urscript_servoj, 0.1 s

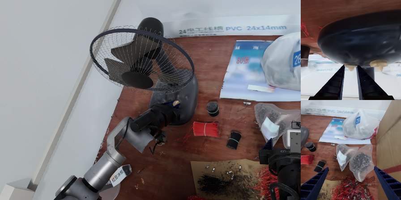R joints -10 -8 -6 -138 -15 87 -94, 435 -214 225, 79 14 -59, 18 -98 1, 103. L joints -27 30 -22 -83 16 44 -115, 560 214 65, 70 -9 -71, 12 99 -1, 30. Camera 174 -180 984, 35 46 -82, 31 -88 -36
servoj([-0.1801, -0.1375, -0.0977, -2.4089, -0.2556, 1.5179, -1.6327]) # right
rq_move(0) # right
servoj([-0.4792, 0.5238, -0.3779, -1.4539, 0.2816, 0.7700, -2.0127]) # left
rq_move(182) # left

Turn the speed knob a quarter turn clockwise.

servoj([-0.5133, 0.6487, -0.4574, -1.4036, 0.5526, 0.6473, -1.8197]) # left
rq_move(200) # left
